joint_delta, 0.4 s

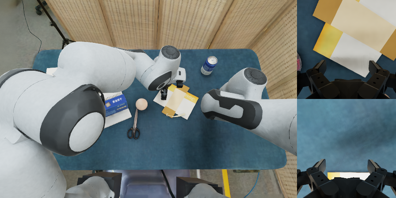R joints -4 0 -2 -154 3 154 65, 412 -288 90, 0 2 -100, -89 46 1, 85. L joints -4 32 -26 -116 23 144 -1, 516 -46 44, 0 -1 -100, -100 -2 0, 85. Camera 147 17 839, 37 2 -93, 6 -100 1

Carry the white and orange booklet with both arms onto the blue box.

R528561525535501527552501 L553507471495519501674499
